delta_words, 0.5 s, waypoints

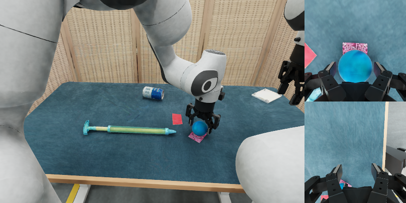R 426 278 459, 0 100 0, -6 0 -100, 56. L 206 500 557, 0 100 0, 76 0 -65, 74. Camera 542, 0 55 84, 100 0 0

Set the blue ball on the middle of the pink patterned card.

R right 0 open 1 L left 1 up 42 near 1 open 11
